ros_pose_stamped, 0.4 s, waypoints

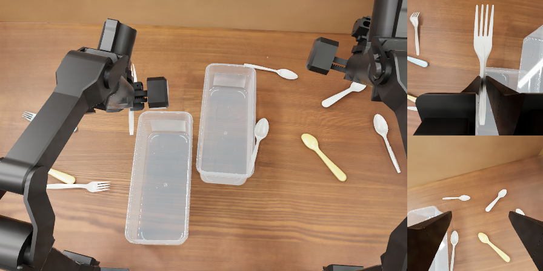R 431 -272 266, 65 -9 -76, -24 -97 -9, 86. L 377 185 181, 37 0 -93, 10 -99 4, 6. Camera -6 10 808, 44 1 -90, 4 -100 1
right_pose: {position: {x: 0.4305, y: -0.2719, z: 0.2660}, orientation: {x: 0.928, y: -0.130, z: 0.348, w: 0.001}}
right_gripper: {position: 0.0860}
left_pose: {position: {x: 0.3773, y: 0.1850, z: 0.1810}, orientation: {x: 0.980, y: 0.054, z: 0.189, w: 0.009}}
left_gripper: {position: 0.0059}

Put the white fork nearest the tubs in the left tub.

right_pose: {position: {x: 0.5079, y: -0.3237, z: 0.1646}, orientation: {x: 0.912, y: -0.326, z: 0.246, w: 0.037}}
left_pose: {position: {x: 0.3773, y: 0.1849, z: 0.1810}, orientation: {x: 0.980, y: 0.054, z: 0.189, w: 0.009}}
left_gripper: {position: 0.0000}
